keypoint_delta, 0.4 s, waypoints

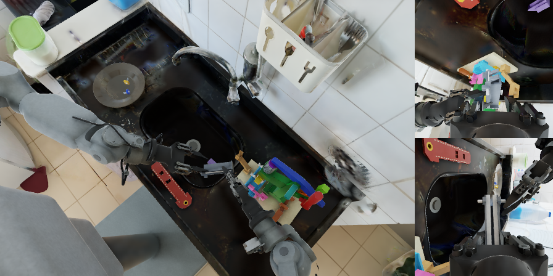R 56 769 169, -49 31 82, -25 -95 21, 28. L -7 755 185, 86 51 -9, -1 20 98, 40. Camera 1080, 0 94 34, 100 0 0

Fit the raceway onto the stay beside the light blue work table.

R508474458480485491488539477 L498498500500501504500499496
